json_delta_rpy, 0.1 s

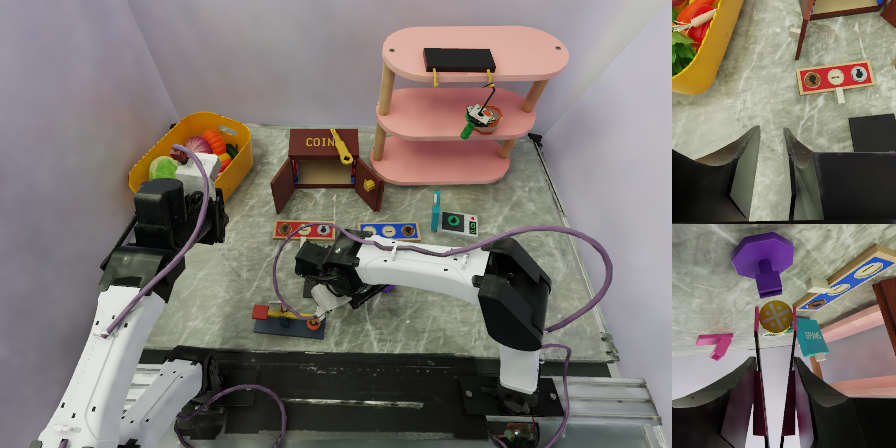R 229 -52 110, 42 -28 -87, 80 57 20, 31. L 271 277 233, 86 -13 -50, -15 -99 1, 18. Camera -144 44 846, 55 1 -83, 2 -100 1

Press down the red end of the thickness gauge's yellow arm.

{"right": {"position": {"x": 0.0, "y": -0.6, "z": -2.3}, "rotation": {"roll": -0.1, "pitch": -0.2, "yaw": 0.1}, "grip": 0.32}, "left": {"grip": 0.21}}
